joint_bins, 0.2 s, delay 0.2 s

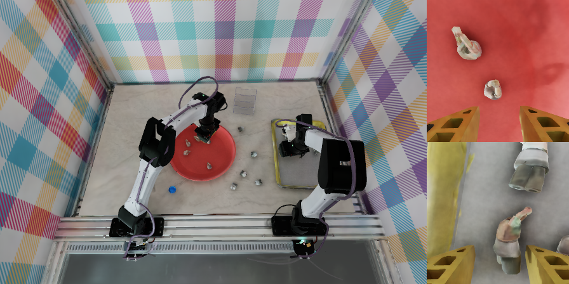R joints -5 95 48 -27 -5 -15, 318 -321 21, 26 5 -96, 19 -98 0, 42. L joints -35 136 117 -68 0 -88, 386 33 48, 3 -2 -100, 80 -60 4, 33. Camera -168 -3 946, 50 2 -86, -1 -100 -2

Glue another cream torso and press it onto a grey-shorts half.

128 128 128 128 128 128 117 128 129 127 129 128 128 90
